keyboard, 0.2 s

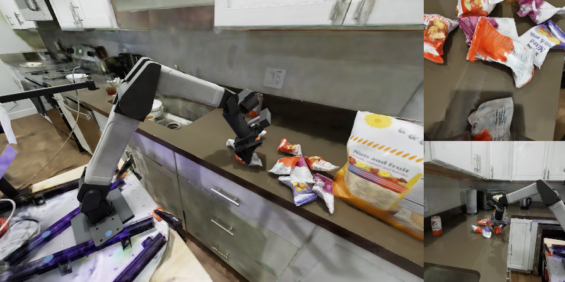R 142 390 466, 60 77 -21, -30 -2 -95, 63. Camera 418, 0 57 82, 100 -1 0

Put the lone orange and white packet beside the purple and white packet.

> f1 x14
